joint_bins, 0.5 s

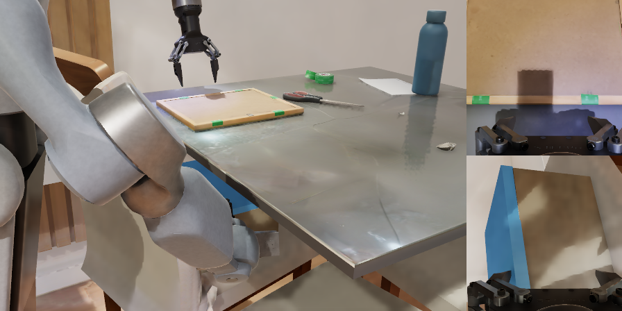R joints -22 81 -66 43 120 -23 -27, 387 188 -231, 7 91 -40, -4 -40 -92, 103. L joints 79 16 -19 -91 -41 5 55, 370 472 39, 10 -29 -95, -94 -34 0, 92. Camera 263 -749 319, 15 92 -36, 99 -16 0

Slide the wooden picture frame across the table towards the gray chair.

129 126 128 126 127 126 124 252 128 128 128 128 128 128 128 229
